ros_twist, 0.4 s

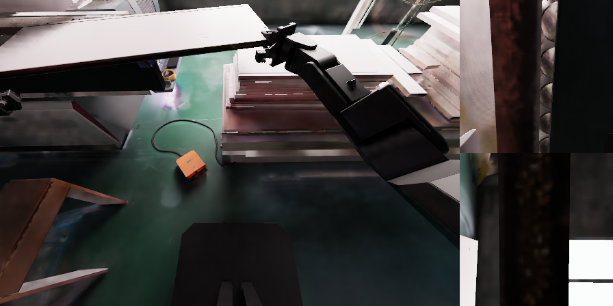R 802 -83 366, 83 56 -1, 1 1 100, 18. L 594 662 354, 100 8 -3, -3 0 -100, 68. Base. Camera 222 26 589, 51 1 -86, 1 -100 -1

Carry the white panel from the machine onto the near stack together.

right_twist: {linear: {x: 0.000, y: 0.000, z: 0.000}, angular: {x: 0.00, y: 0.00, z: 0.00}}
right_gripper: {position: 0.000}
left_twist: {linear: {x: 0.049, y: 0.009, z: 0.003}, angular: {x: 0.00, y: -0.03, z: 0.02}}
left_gripper: {position: 0.070}
cmd_vel: {linear: {x: 0.000, y: 0.000}, angular: {z: 0.000}}
